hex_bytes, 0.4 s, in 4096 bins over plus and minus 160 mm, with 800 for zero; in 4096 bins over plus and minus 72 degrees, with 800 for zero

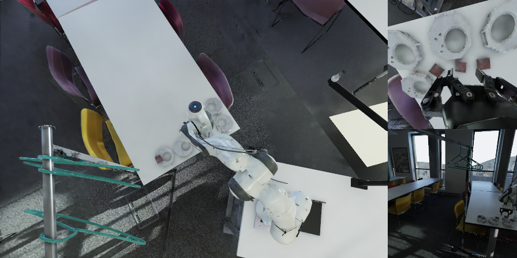R 1 1374 394, -1 100 1, -94 -1 -33, 68. Camera 1442, 0 97 26, 100 0 0

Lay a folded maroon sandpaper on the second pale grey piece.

7F67FF80580080F7F9390
